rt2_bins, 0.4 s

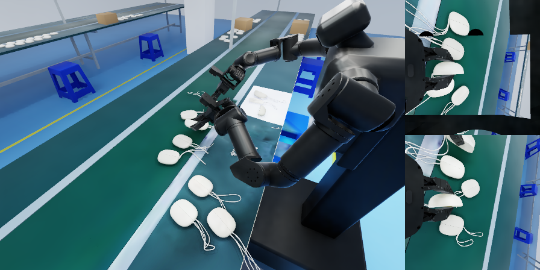R 568 -171 75, 53 13 -84, 25 -97 0, 45. L 545 65 80, 72 7 -69, 19 -98 10, 44. Camera 154 727 696, 34 -66 -67, -89 -46 0

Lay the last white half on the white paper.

0 128 128 128 128 128 128 255 107 106 135 129 126 103 255
